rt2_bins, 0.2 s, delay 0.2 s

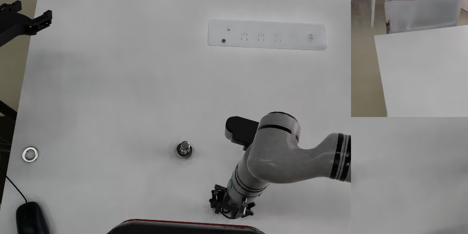R 154 -100 15, -24 7 -97, -26 -96 -1, 29. L 524 317 163, 78 -23 -58, -29 -96 0, 62. Camera 125 8 801, 28 1 -96, 4 -100 0

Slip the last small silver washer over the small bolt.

0 128 128 127 128 128 128 175 128 128 128 128 128 128 0
